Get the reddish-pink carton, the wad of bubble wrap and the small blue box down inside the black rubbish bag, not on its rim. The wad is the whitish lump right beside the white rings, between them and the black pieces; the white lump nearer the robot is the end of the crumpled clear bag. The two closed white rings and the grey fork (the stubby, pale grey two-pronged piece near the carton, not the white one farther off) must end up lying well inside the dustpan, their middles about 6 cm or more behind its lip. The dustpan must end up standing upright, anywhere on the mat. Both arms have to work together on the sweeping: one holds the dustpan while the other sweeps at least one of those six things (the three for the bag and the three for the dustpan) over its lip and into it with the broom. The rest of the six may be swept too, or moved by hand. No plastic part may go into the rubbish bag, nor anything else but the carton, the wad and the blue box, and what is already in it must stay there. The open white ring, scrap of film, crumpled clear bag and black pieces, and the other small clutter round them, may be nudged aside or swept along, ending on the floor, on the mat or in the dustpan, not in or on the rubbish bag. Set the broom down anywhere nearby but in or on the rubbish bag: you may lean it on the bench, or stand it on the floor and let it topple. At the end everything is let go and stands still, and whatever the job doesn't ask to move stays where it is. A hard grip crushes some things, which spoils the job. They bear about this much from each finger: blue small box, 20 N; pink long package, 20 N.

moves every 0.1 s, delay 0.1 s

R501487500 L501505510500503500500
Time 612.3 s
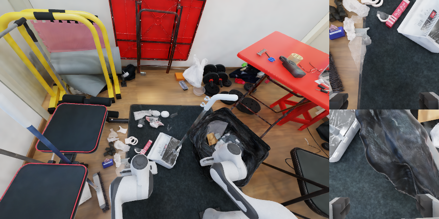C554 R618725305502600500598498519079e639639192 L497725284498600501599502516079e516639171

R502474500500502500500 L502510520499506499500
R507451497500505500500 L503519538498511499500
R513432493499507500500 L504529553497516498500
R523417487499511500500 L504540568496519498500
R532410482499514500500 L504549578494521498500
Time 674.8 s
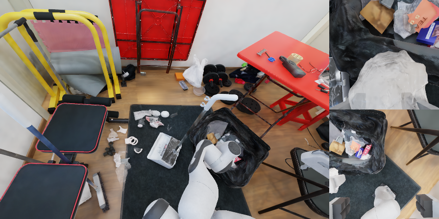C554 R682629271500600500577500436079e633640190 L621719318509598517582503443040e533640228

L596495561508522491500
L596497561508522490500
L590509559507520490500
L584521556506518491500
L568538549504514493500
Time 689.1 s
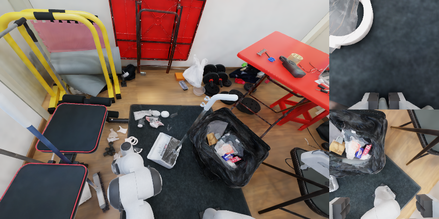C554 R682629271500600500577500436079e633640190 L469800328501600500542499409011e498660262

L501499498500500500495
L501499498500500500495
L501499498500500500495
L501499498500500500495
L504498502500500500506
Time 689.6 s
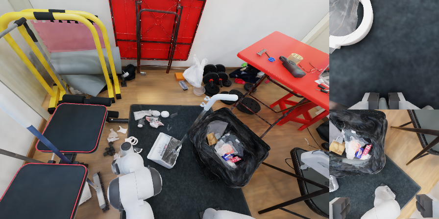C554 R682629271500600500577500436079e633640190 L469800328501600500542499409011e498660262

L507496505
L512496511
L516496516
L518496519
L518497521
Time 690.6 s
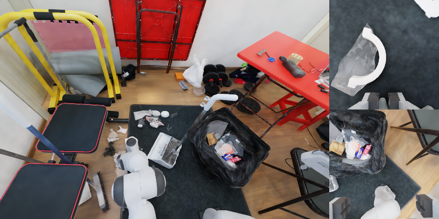C554 R682629271500600500577500436079e633640190 L478796337502600502541501409011e502659262

L507462507497499501500
L503470502497499502500
L500480499497499502500
L498489497498499502500
L498494496498499502500
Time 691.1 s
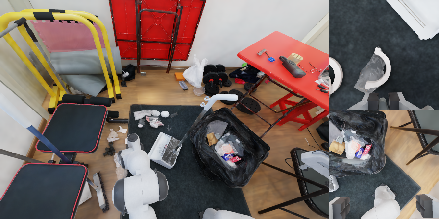C554 R682629271500600500577500436079e633640190 L481787340503600502541500409011e504655259

L498495496497499502500
L498495496497499502500
L498495497
L499495499
L500496500
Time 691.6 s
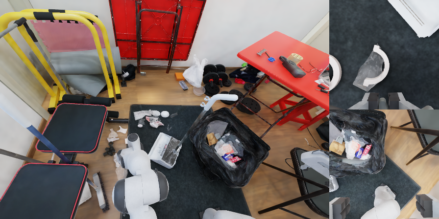C554 R682629271500600500577500436079e633640190 L481787339502600499542499409011e504655258

L500498500
hold
hold
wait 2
L504501502500493500500
L507500503500486500500
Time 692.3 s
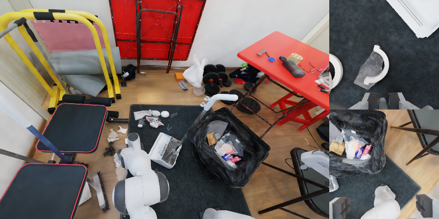C554 R682629271500600500577500436079e633640190 L481786339501600499543498410011e505655258

L512500506500476500500
L516499509501468500500
L519499511501462500500
L520499513501458499500
L521500514500455499500
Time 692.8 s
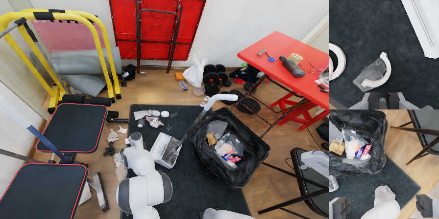C554 R682629271500600500577500436079e633640190 L485785341500600500570500429011e508654258

L520501515500454499500
L519502516500454499500
L519504516501454499500
L518505517501454500500
L518506517500453500500
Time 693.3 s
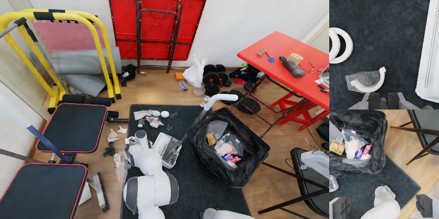C554 R682629271500600500577500436079e633640190 L493783344501600500598499479011e515655258

L519506517500453500500
L519506517500453499500
L519506517500454499500
L518506517500454499500
L519507517500454500500
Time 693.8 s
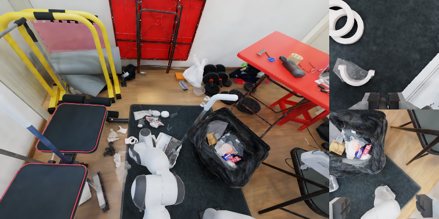C554 R682629271500600500577500436079e633640190 L501782348500600500593500538011e522657259

L520508516500454500500
L523513512501459500500
L525517508501464500500
L524521504500471500500
L523523502501476500500
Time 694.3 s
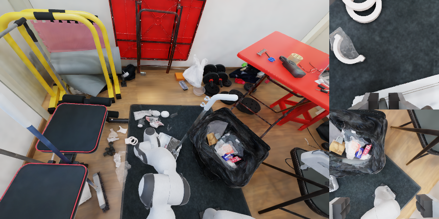C554 R682629271500600500577500436079e633640190 L509783350500600500561500579011e529659260

L522524500501480500500
L522525499502482501500
L522527497502484501500
L523529495502485501500
L521528493502487501500
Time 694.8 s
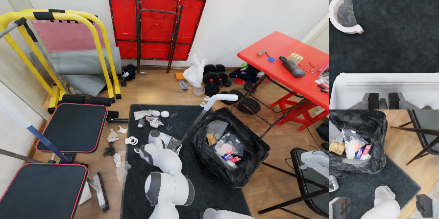C554 R682629271500600500577500436079e633640190 L519790348500600499540501592011e534662261

L520527492502488501500
L513521495503492500500
L507515498503495500500
L501510501503497499500
L499507502502498499500
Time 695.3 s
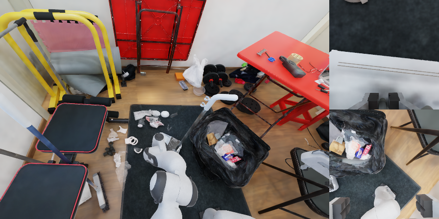C554 R682629271500600500577500436079e633640190 L525795345499600499531502595011e539665261

L499507502502498499515
L499507502502499499515
L499507501502499500511
L499506500
L500504500
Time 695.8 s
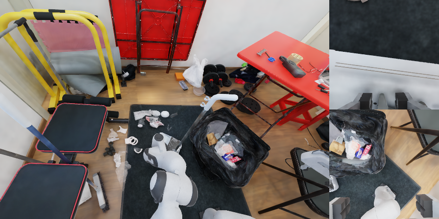C554 R682629271500600500577500436079e633640190 L525796346499600500529500596025e539666261

hold
hold
hold
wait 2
R491502505502496499500 L496488502
R483505510504492497500 L493478504
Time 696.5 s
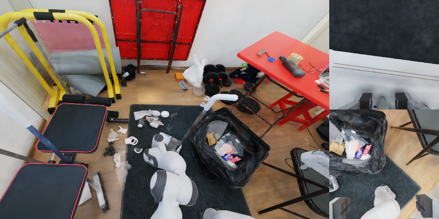C554 R682629271500600500577500436079e633640189 L525797345499600501528499596025e539666262

R465511520509485494500 L486457506
R451518528513479492500 L480440506
R437525532518475492500 L473425492496501499500
R429530533521472492500 L469417477493500498500
R426534533523471493500 L466420456491499499540
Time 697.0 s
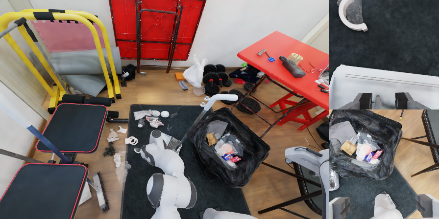C554 R668631281507599512589499454079e633643184 L518783349500600502530498596025e535659257

R425537532524470495500 L465426439489498500540
R424539532524471497500 L463436427490497503539
R425540532524471498500 L462443422491496506517
R425540532525472500500 L459451419493496510506
R425540532525473501500 L457457419495496512500
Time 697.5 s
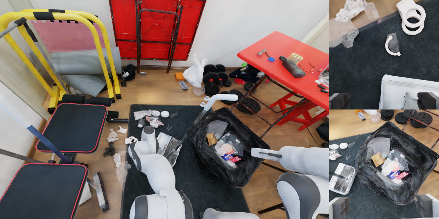C554 R640640296504591541599500490079e638652171 L501758333494600492530509595076e522642238

R425541531525474503500 L453465420498496516500
R426541530524474504500 L451472421501496519500
R426541530524475506500 L449480424504496523500
R427541530523476508500 L447486428506496526500
R427541530523477509500 L447493433507497529500
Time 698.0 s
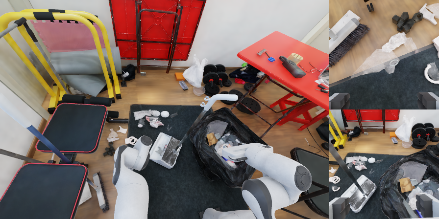C554 R611652310484574565597500524079e647656169 L480746308467594489524519595076e501634214

R427541531522477510500 L447497437507498531500
R432540530519480510500 L447502441508498534500
R438538529517482511500 L446506445508498536500
R454531525513486509500 L447509448508499537500
R467525522510490508500 L447511452508499538500
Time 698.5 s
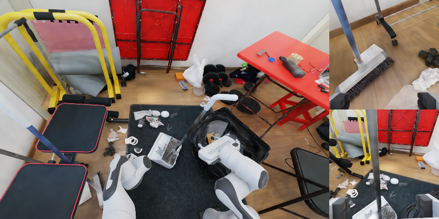C554 R583663320456551574586500551079e657649181 L458746287432573495517522596076e495634197

R484516515505495505500 L452511458508499536500
R496509509503498504500 L456512464507500534500
R504504505502500503500 L465510474506500528500
R507501503501501503500 L472508482505500523500
R508501502501501503500 L482504491504500516500
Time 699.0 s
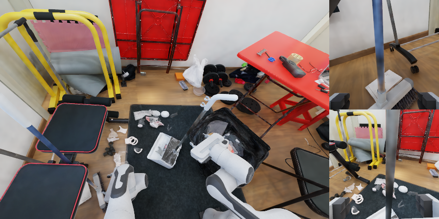C554 R575668324448545573582500558079e659643194 L441750272409542498508522597076e497634200

R507502501 L488501497504500511500
R506502501 L493499501504501508500
R504504499 L494497502504501506500
R502504498 L494496502504501506500
R501503498 L494495502504500505500
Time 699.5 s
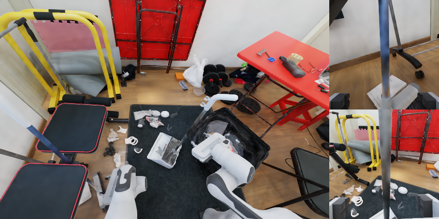C554 R577668325448544573582502557079e660643194 L439751270406535499507522597076e499633206

R501501498 L496497501503500504500
L497499501502500503500
R501499499
hold
hold
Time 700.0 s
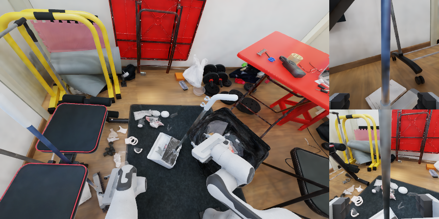C554 R577669325448543573582502557079e660643194 L438751271405531500506519598076e499633208

hold
hold
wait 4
R495505507 L490503500
R491509514 L480507500500500501500
R485514524501499500500 L467512501500500503500
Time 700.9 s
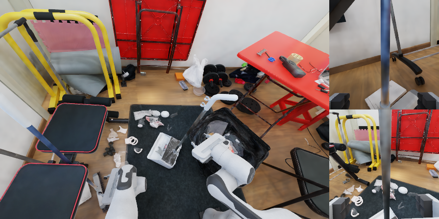C554 R577669325448543573582502557079e660643195 L436750271405530500506519598076e499634209

R480518532502499501500 L459517501500500503500
R476520538 L460518502
R474520541502499501500 L463518503500500502500
R475516540 L475514504
R477513537502499500500 L485510504
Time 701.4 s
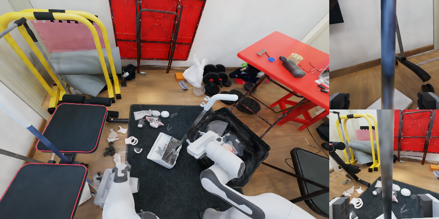C554 R571676332445542573581503559079e658638208 L424754270403526500506519598076e500635220

R483506528 L493507503
R489500519 L497505502
R493496513 L498503502
R496494509 L499502501
R497495507
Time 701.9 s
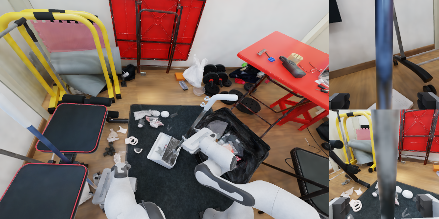C554 R567680339444541572580503560079e655635219 L421756271403525501506519598076e501636226

R497496507
R497497506
R497499505
R498500503
hold
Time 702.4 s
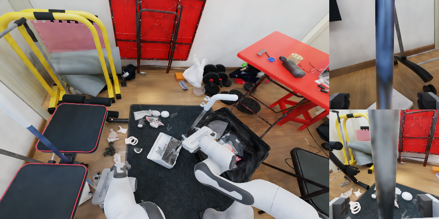C554 R567679340445541573580501560079e654635220 L421756271403526501506519598076e500637226

hold
hold
hold
hold
hold
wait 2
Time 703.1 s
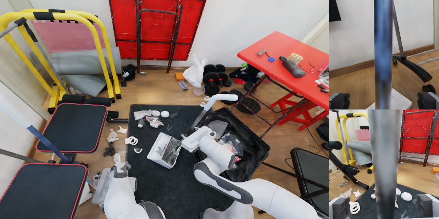C554 R566679341445541573580501560079e653635221 L421756272403526501506519598076e500637226

hold
hold
hold
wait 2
R501499499500500500460 L500500499500500500460
R501500499500500500460 L500500499500500500460
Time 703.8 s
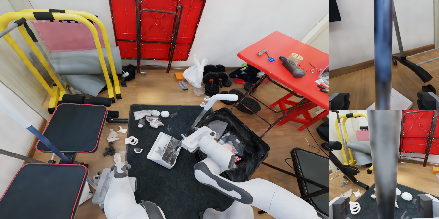C554 R566679341445540573580501560071e653635220 L421756272403526501506519598069e500637226

R501500499500500500460 L500500499500500500460
R501501499500500500460 L500500499500500500460
R500501499500500500479 L500500499500500500481
R500501499500500500482 L500500500500500500483
R500501499500500500482 L500500500500500500483
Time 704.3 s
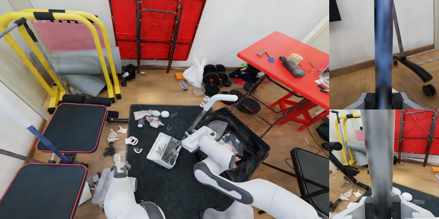C554 R566678341445540573580502560018e654635220 L421756271403526501506519598017e501636226

R500501499500500500482 L500500500500500500483
R500493500 L502493507
R500486500 L504487513
R498479503500498500490 L510481519
R497472506500496500490 L514474523
R493471515500491500490 L528470523499499501490
R489473523500487500490 L541468519498499502490
R485479530501483500490 L553468515498499503490
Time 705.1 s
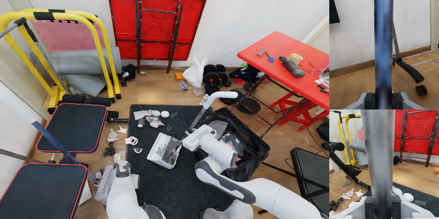C554 R566676342442541570578502563018e656636223 L426753277403526501506518598017e502636223

R482483533501481500490 L560470509497500503490
R478485533501480500490 L561472510497501502490
R477484533501479501490 L559473514496501502490
R475482533502479502490 L545476534497503502490
R475481534502479502490 L531479552497504502490
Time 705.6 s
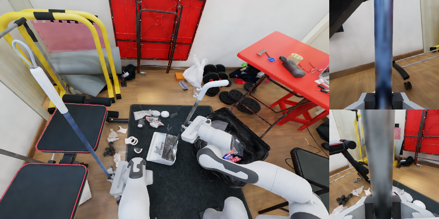C554 R559676352429543556563502578018e665641242 L448746283403523503507519598017e505634218

R475483533502480502490 L513484570497505502490
R476485532502481503490 L500489582496505503490
R481489525502485503490 L494495589496506502490
R486492519502488503490 L492500593496507503490
R492496513502492503490 L491502595496508503490
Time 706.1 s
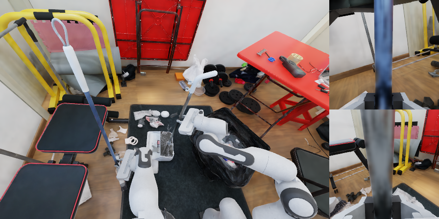C554 R551677361420543541547502588018e668649259 L453742307403522512516519597017e510636227

R495500509502494502490 L490502596496508503490
R497503506502496502490 L489502597496509503490
R498506505501497501490 L489501597497509503490
R498504504501497501490 L490502590497508503490
R498504504 L490503583497507502490
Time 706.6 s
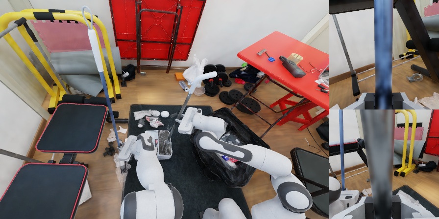C554 R550678363417541538543502590018e669652264 L451743337404520522526521594017e516646246

R498504504 L491513561498505501490
R499504504 L492522542498504500490
R499504504 L493527525
R499504504 L494527516
R499504504 L496515513
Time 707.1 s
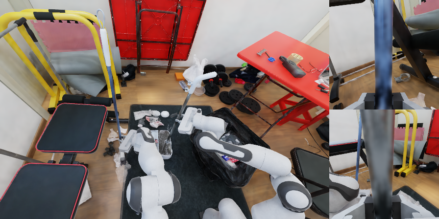C554 R550678363417541538542502591018e670653264 L449752352406520526530524592017e517655259

R499504504 L497504513
R500504503 L498496513
R500504502 L499496512
R500504502 L498496511
R500504502 L498496511
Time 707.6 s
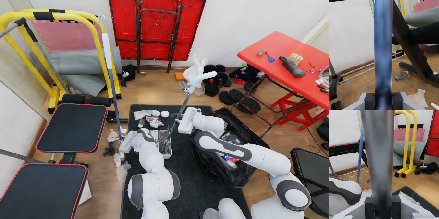C554 R550678364416540537541502591018e670653265 L449756353405519526530524592017e517658262

R500504502 L498496509
R500504502 L498496506
R500504502 L499496503
R500504502 L500497501
R500504502 L501498500
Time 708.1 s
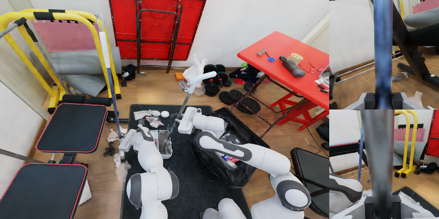C554 R550678364416540537541502591018e670653265 L448755356406520527531522592017e516659262

R500504502
R500504502
R500504502
R500504502
R500504502
R500504502
R500504502
R500504502
R500504502
R500504502
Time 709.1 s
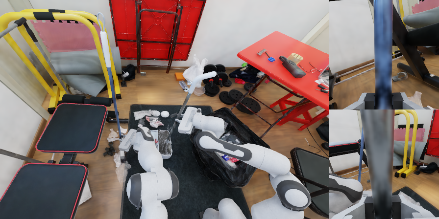C554 R550678364416540537541502591018e670653265 L448755356406520527531523592017e516659262

R500504502
R500504502
R500504502
R500504502
R499504501 L507499500501501497490
R497504500500500498490 L514499502502502494490
R497504500 L527501504502504489490
R497504500 L536502506503505485490
R497504500 L542505506503506483490
R497504500 L544507505503506482490
R497504500 L546509505503506481490
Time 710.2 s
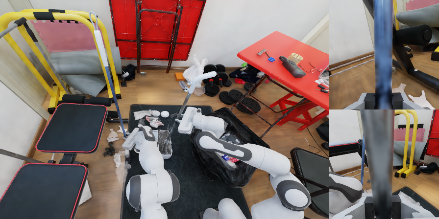C554 R550678364416540537541502591018e670653265 L458755360411530535541516590017e516656260

R497504500 L547510506503506481490
R497504500 L552510507502505484490
R497504500 L558509507501504487490
R497504500 L563505505501502491490
R497504500 L565500503500501494490
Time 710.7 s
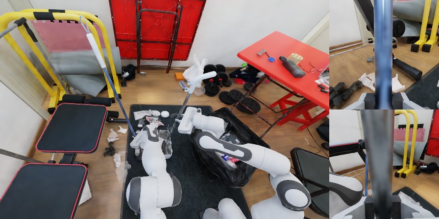C554 R550678364416540537541502591018e670653265 L477757365421544543550506586017e518654257

R497504500 L555500502
R497504500 L544499501
R497504500 L526502500
R497504500 L513505499
R497504500 L503505499
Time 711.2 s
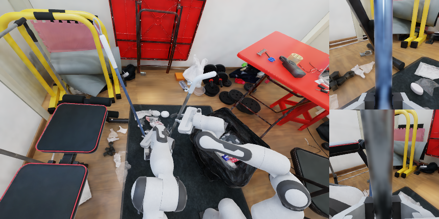C554 R550678364416540537541502591018e670653265 L495755366424547545553504585017e522653255

R497504500 L499504499
R497504500 L499504499
R497504500 L499504500
R497504500 L500504501
R497504500 L501503502
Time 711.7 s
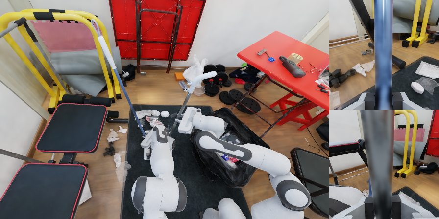C554 R550678364416540537541502591018e670653265 L495756365423547543551504586017e522653255

R497504500 L501502502
R497504500 L501501502
R497504500 L501501502
R497504500 L501501502
R497504500 L501501501
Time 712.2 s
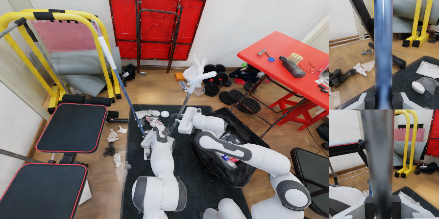C554 R550678364416540537541502591018e670653265 L495756365423547543551504586017e522654256

R497504500
R497504500
R497504500
R497504500 L493494499500500502490
R497504500 L485487499500500504490
R497504500 L475481495500500506490
R497504500 L466476492500501508490
R497504500 L457476481500501507490
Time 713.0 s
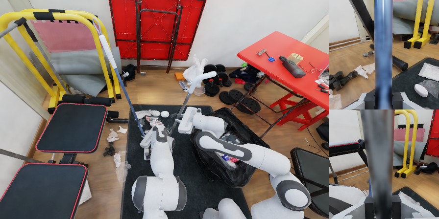C554 R550678364416540537541502591018e670653265 L492755365421545542550506587017e522653256

R497504500 L451478470500501506490
R497504500 L448485456500501504490
R497504500 L447490448
R497504500 L451496447
R497504500 L455501448502501498490
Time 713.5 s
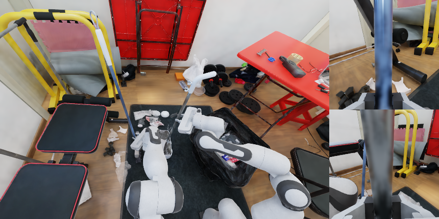C554 R550678364416540537541502591018e670653265 L473751358417538541548512587017e517650253

R497504500 L465505458502501497490
R497504500 L473508468502502496490
R497504500 L480511478502502496490
R497504500 L483512485502502496490
R497504500 L489509489503502496490
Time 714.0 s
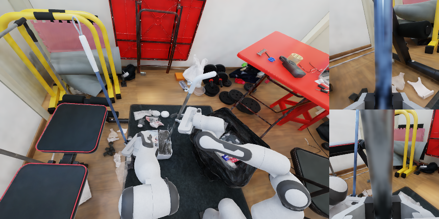C554 R550678364416540537541502591018e670653265 L460755347417539540548513587017e513647250

R497504500 L494506492503502497490
R497504500 L498504493502502497490
R497504500 L500504493502502497490
R497504500 L500503493502502497490
R497504500 L500503493502502497490
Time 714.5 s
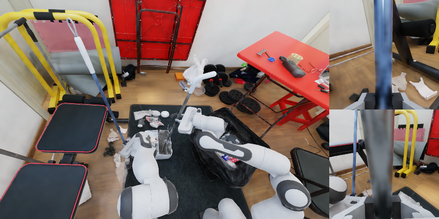C554 R550678364416540537541502591018e670653265 L458756346417539541548511587017e512648250

R497504500 L501503493501501497490
R497504500 L502503493
R497504500 L503503494
R497504500 L503502494
R497504500 L503503494
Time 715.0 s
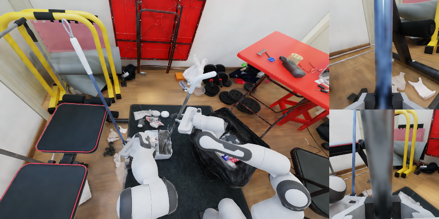C554 R550678364416540537541502591018e670653265 L458756346419540543550509586017e511647249

R497504500 L502503495
R497504500 L501503496
R497504500 L501503496
R497504500 L501503497
R497504500 L501503497
R497504500 L500503497
R497504500 L500502497
R497504500500500498532 L500502497499499501533
R497504500500500498532 L500502497499499501533
R497504500500500498530 L500502498499499501530
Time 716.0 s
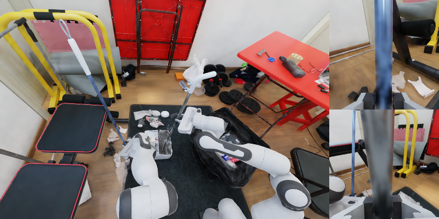C554 R549679364416540537541502591030e670653265 L458757345419541543550509586030e511647249

R498498500501500499509 L499497503500499501509
R499493501 L498493507
R501493501 L498493508
R501493501 L498493508
R512488496501500500527 L509489501501500501527
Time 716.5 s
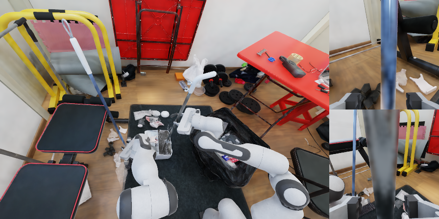C554 R549681364417541537541502591051e670653265 L458758343419541542549509587050e512647248

R522484491501500500527 L520486493500501501527
R537473484500500500517 L535475483499501501516
R548468477 L545466474
R546469476 L542463472
R540473477 L535464472
